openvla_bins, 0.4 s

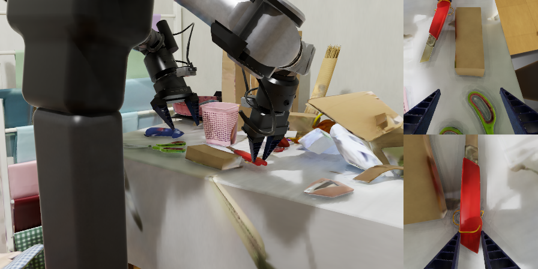R 147 59 1176, -20 80 57, 88 -10 46, 30. L -46 -29 1293, 40 87 -28, -76 15 -63, 87. Camera 350, 0 -97 -22

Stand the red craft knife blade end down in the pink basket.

128 97 120 128 128 128 0 128 128 128 128 128 128 215
